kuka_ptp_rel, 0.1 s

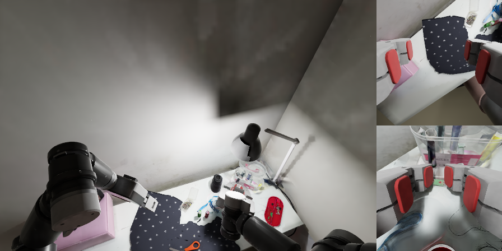R joints -74 110 69 -32 -75 48 102, 492 -276 17, 65 -34 -68, -47 -88 -2, 25. L joints -103 -112 157 -116 7 133 -44, 338 170 238, 20 -7 -98, -37 -93 -1, 104. Torso joints 266. Base. Camera 77 -1 906, 69 -2 -72, -1 -100 1

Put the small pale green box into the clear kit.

R: PTP_REL {A1 -0.16, A2 0.02, A3 0.07, A4 -0.14, A5 -0.11, A6 0.00, A7 0.04}
R: GRIP(22.5)
L: GRIP(105.7)
